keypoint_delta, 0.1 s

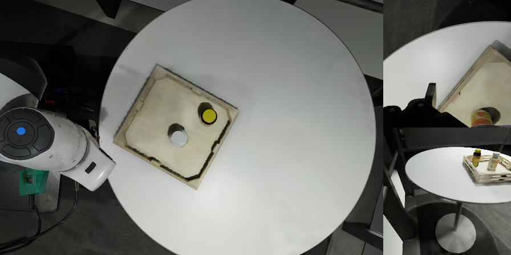R -231 733 -19, -5 99 -12, -12 11 99, 88. Camera 996, 0 100 7, 100 0 0

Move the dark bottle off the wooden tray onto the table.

R596499528499505510504496512
